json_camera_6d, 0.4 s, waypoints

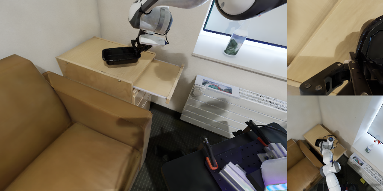R -35 -259 852, -33 52 79, -92 1 -40, 11. Camera 504, 6 -70 -71
{"arm": {"position": [-0.035, -0.259, 0.852], "rotation": [0.216, 0.856, -0.469, -0.917, 0.014, -0.398], "gripper": 0.011}}

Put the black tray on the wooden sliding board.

{"arm": {"position": [0.053, -0.252, 0.858], "rotation": [0.606, 0.730, -0.316, -0.693, 0.289, -0.660], "gripper": 0.000}}
